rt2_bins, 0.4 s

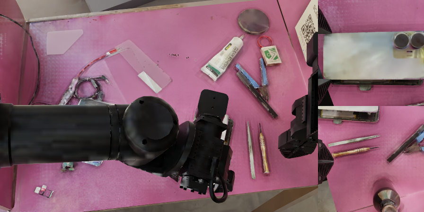R 335 -235 113, 1 0 -100, -30 -95 0, 0. L 315 -60 34, 0 0 -100, -39 -92 0, 74. Camera 154 41 773, 42 -5 -91, -13 -99 0

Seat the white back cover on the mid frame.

0 128 128 128 128 128 128 255 126 121 125 128 128 128 107
